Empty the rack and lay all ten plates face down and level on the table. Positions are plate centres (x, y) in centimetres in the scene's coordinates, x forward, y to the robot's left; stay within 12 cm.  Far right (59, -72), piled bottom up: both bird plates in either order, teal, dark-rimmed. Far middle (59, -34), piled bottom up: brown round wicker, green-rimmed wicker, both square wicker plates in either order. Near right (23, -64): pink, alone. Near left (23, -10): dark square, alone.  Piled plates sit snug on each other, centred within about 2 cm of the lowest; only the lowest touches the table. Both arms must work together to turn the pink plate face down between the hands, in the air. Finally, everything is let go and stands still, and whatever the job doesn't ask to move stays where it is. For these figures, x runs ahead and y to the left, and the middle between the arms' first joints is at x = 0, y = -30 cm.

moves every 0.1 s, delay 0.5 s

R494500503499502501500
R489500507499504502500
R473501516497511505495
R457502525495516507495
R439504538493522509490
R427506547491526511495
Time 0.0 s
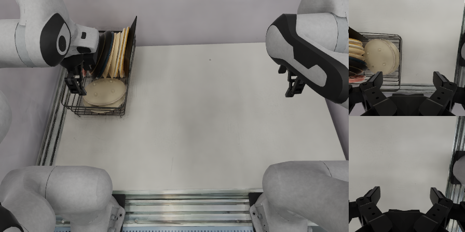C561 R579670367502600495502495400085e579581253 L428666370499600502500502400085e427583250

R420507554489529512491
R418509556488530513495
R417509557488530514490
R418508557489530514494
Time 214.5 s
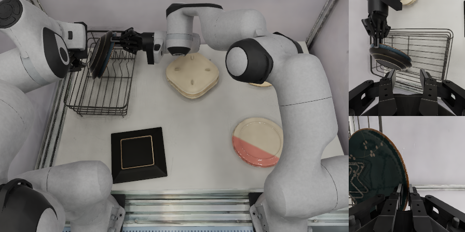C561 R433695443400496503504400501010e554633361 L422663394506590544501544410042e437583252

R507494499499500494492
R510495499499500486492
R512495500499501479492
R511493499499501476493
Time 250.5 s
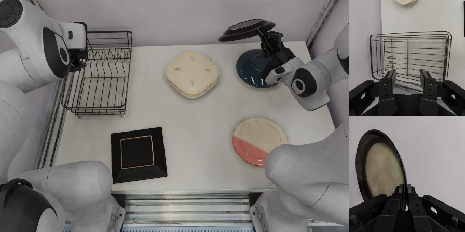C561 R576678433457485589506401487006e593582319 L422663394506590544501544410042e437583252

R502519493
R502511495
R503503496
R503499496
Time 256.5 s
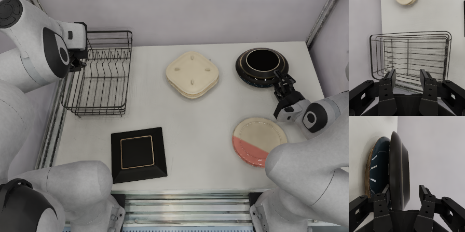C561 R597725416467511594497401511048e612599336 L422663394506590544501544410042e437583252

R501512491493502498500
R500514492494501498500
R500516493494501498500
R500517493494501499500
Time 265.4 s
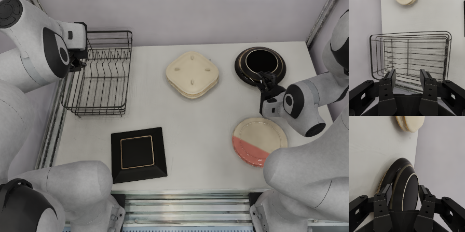C561 R581722413471538588490407536048e593586326 L422663394506590544501544410042e437583252

R492467482
R497483484
R499494485
R500500487
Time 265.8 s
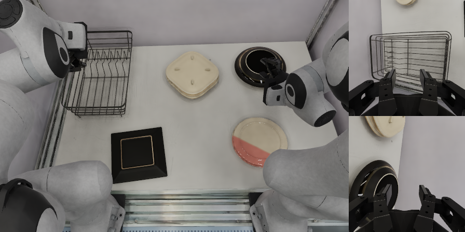C561 R578701412471537588490407536048e581576304 L422663394506590544501544410042e437583252

R500501488
R500501489
R500500489
R500499491
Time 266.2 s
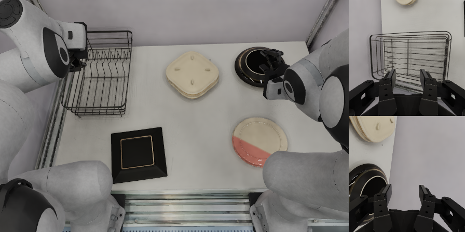C561 R575690410471536588490407535048e575574291 L422663394506590544501544410042e437583252

R501497493
R501496495
R500497498
hold
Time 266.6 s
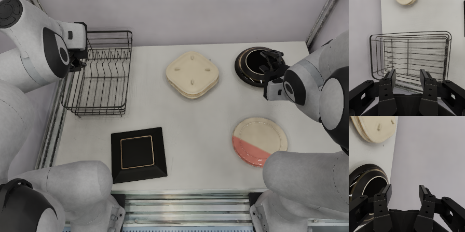C561 R575691409470538588489407536048e574574290 L422663394506590544501544410042e437583252

hold
R501502501
R501502502
R501502502
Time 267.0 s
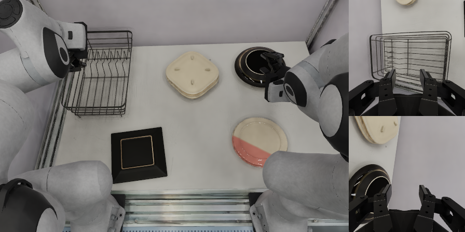C561 R575690407470539587488408537048e573574288 L422663394506590544501544410042e437583252

R501502502
R501502502
R501502502
R501502502
R501502502
R501502502
R501502502
R500502502
R500502502
R500501502
R500500502
R500499502
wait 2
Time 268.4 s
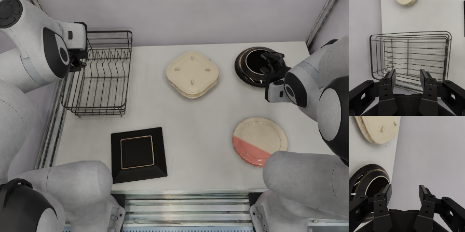C561 R575690407470539587488408537048e573574287 L422663394506590544501544410042e437583252

hold
hold
hold
hold
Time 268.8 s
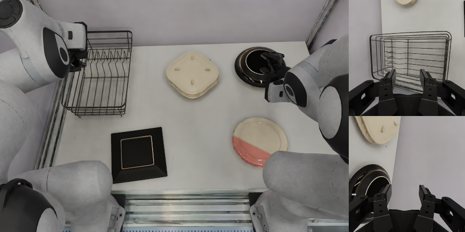C561 R575690407470539587489408537048e573574288 L422663394506590544501544410042e437583252

hold
hold
hold
hold
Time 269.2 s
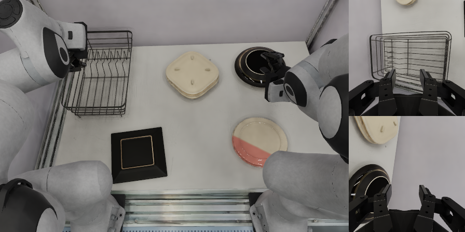C561 R575690407470539587489408537048e573574288 L422663394506590544501544410042e437583252

hold
hold
hold
hold
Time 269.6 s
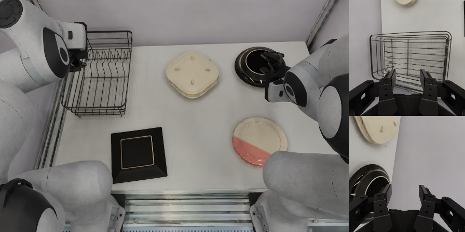C561 R575690407470539587489408537048e573574288 L422663394506590544501544410042e437583252

hold
